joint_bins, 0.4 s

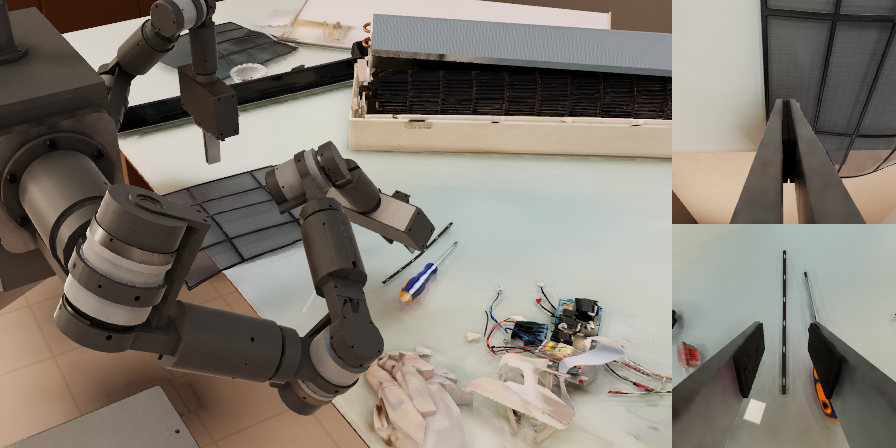R joints 149 -81 24 92 29 -81 -131, 526 -158 71, 58 22 -78, 35 -94 0, 34. L joints -129 -91 136 -107 -36 132 -65, 378 251 74, 0 0 -100, 1 -100 0, 0. Camera -180 -1076 898, 44 70 -57, 85 -53 0

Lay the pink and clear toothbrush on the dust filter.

123 132 124 178 156 104 107 102 128 128 128 128 128 128 128 0
